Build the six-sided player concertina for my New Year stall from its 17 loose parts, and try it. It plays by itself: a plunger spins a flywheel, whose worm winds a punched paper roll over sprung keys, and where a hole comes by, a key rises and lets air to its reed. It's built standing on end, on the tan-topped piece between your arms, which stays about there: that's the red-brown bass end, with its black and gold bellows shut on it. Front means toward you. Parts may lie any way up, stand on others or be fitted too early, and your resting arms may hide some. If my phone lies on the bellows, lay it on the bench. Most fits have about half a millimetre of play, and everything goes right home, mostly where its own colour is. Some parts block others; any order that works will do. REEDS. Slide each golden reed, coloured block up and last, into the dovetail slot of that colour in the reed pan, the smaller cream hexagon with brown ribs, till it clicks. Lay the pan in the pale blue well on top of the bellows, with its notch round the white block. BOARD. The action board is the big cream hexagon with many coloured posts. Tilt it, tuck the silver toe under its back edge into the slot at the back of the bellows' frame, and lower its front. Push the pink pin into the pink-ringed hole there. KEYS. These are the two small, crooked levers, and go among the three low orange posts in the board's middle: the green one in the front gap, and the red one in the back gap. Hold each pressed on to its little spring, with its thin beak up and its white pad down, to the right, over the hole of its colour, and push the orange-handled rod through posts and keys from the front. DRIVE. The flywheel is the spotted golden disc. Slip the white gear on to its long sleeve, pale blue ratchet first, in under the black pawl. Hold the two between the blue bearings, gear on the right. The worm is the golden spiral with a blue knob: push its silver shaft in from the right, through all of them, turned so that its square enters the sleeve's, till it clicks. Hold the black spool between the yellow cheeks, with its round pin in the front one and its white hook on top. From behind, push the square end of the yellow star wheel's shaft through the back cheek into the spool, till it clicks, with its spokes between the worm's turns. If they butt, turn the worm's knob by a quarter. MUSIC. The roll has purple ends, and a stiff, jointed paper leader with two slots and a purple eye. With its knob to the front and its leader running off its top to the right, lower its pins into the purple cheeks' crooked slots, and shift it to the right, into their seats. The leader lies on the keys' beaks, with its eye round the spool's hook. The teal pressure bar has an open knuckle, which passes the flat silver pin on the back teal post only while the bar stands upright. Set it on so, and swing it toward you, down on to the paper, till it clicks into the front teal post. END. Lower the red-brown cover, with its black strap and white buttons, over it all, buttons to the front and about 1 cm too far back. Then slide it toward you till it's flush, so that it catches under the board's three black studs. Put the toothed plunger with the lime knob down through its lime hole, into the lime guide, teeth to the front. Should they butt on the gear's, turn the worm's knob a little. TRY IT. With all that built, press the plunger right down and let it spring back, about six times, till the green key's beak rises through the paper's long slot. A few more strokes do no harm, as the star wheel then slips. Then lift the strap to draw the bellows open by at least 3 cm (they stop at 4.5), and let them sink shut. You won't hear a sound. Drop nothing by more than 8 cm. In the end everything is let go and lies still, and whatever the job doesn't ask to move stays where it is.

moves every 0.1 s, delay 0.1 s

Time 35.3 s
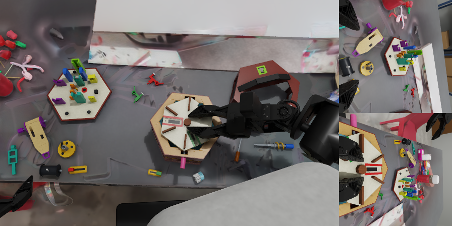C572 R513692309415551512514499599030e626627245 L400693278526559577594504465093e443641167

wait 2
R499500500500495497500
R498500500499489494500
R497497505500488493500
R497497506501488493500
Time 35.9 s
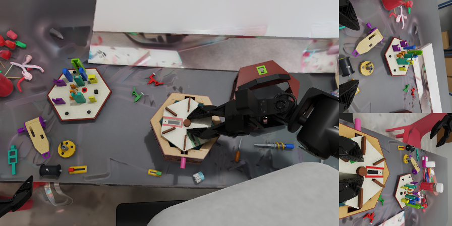C572 R512693307417556503503499600030e624626249 L400693278526559577594504465093e443641167

R497497504500488493500
R497498504500488493500
R498498505501493496500
R500498504
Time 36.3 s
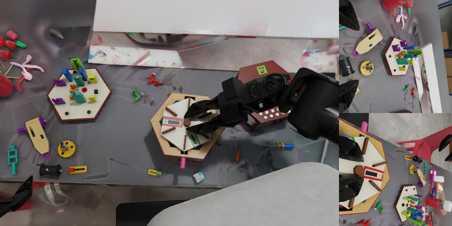C572 R511692308423563490487500599030e620625256 L400693278526559577594504465093e443641167

R502500501500500500469
R501500501500500500469
R501500501500500500478
R502500501500500500481
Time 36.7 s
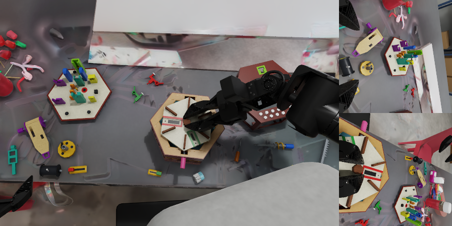C572 R511692308423564489486499599020e619625257 L400693278526559577594504465093e443641167

R501500501500500500481
R501501501500501500481
hold
hold
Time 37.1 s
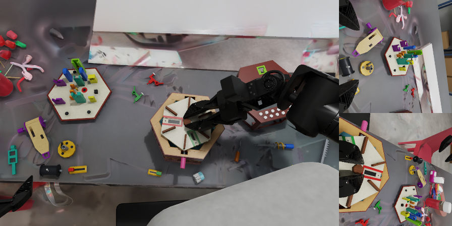C572 R511692309423563490486499599020e619625257 L400693278526559577594504465093e443641167

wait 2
L510483500505504495500
L520467500510509490500
L521459498511510489500e486488490
L521459498510510489500e482485489
